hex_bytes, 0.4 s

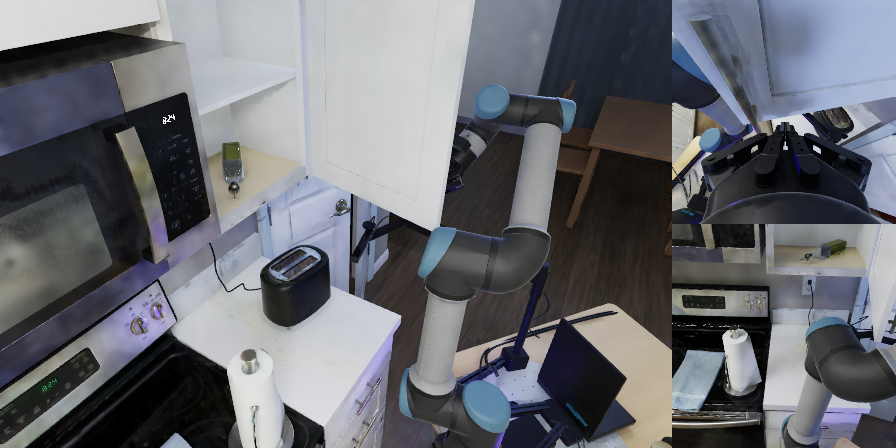R 246 598 1022, -63 67 -39, -54 -1 84, 1. Camera 1121, 0 56 83, 100 0 0

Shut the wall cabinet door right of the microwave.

80D80380B81980A807FFE
